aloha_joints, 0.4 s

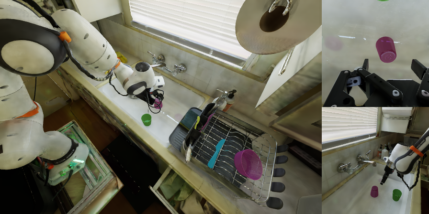R joints -19 23 12 -132 6 170 -23, 590 -60 171, 27 6 -96, -15 99 2, 88. Camera 198 -474 837, 44 40 -81, 67 -74 0
[-0.331, 0.398, 0.212, -2.297, 0.109, 2.974, -0.409, 1.00]

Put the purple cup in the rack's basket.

[-0.218, 0.551, 0.143, -2.185, 0.070, 3.041, -0.352, 1.00]
